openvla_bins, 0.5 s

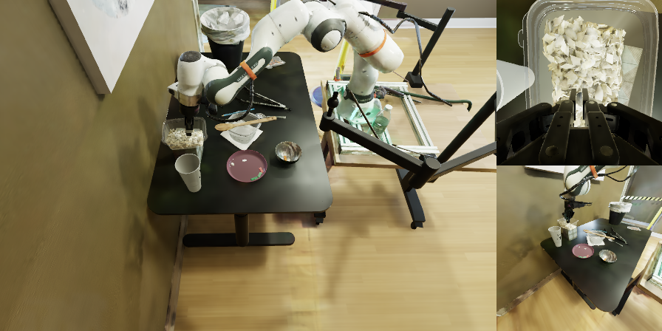R -249 -139 1160, -17 64 75, -14 -77 62, 10. Camera 1037, 0 -60 -80

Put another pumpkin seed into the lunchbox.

126 134 136 128 125 126 0
